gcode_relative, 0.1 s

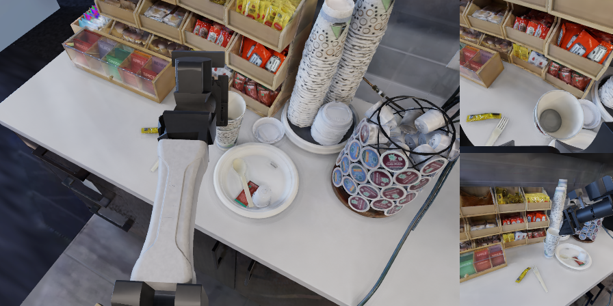R 510 269 225, 73 39 -56, 47 -88 0, 50. Camera 150 -8 769, 46 28 -85, 51 -86 0

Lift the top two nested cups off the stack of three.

G91 G1 X8.3 Y3.6 Z-2.0 A0.7 B-2.1 C-0.2 S21.5
